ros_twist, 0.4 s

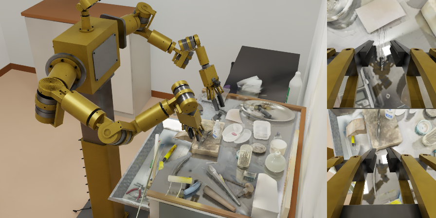R 542 -179 135, 7 43 -90, 99 -16 0, 22. L 558 248 28, 43 -18 -88, -39 -92 0, 34. Camera 867 -1473 1190, -28 78 -56, 94 34 0

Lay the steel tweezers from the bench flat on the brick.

right_twist: {linear: {x: 0.000, y: 0.000, z: 0.000}, angular: {x: 0.00, y: 0.00, z: 0.00}}
right_gripper: {position: 0.022}
left_twist: {linear: {x: 0.007, y: -0.003, z: -0.011}, angular: {x: 0.00, y: 0.00, z: 0.00}}
left_gripper: {position: 0.000}
